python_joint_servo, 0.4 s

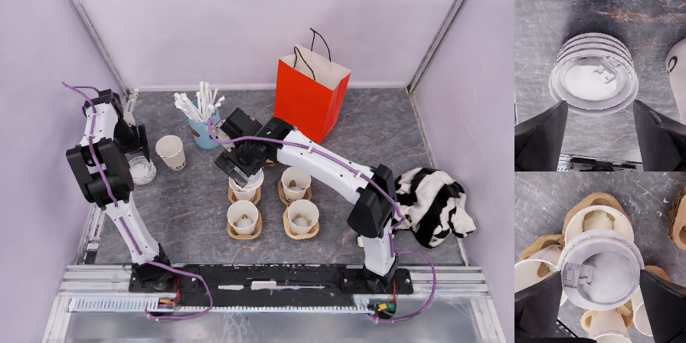R joints 54 113 112 -61 1 0, 264 64 184, 29 37 -88, 81 -59 1, 77. L joints 19 120 102 -67 0 0, 366 432 80, 8 1 -100, 32 -95 1, 63. Camera -172 4 953, 49 3 -87, 1 -100 -3
right.servo_j([0.944, 1.970, 1.946, -1.059, 0.023, 0.008])
right.gripper.move(0.077)
left.servo_j([0.338, 2.094, 1.773, -1.174, 0.005, 0.008])
left.gripper.move(0.063)

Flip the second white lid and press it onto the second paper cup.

right.gripper.move(0.074)
left.servo_j([0.345, 2.107, 1.790, -1.202, -0.002, -0.002])
left.gripper.move(0.062)
